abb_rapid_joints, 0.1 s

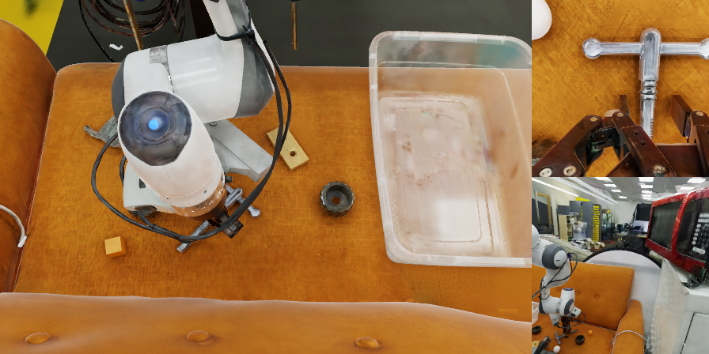R joints -9 84 7 -89 -19 165 53, 505 15 9, -13 5 -99, 68 73 -5, 44. Camera 769 104 675, -45 0 -89, 0 100 0
MoveAbsJ [-8.8,84.2,7.1,-88.7,-19.4,164.5,53.2], vmax, fine, tool0;
g_MoveTo 44.2;

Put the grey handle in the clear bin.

MoveAbsJ [-8.8,84.7,7.0,-88.1,-19.7,164.8,52.6], vmax, fine, tool0;
g_MoveTo 40.0;
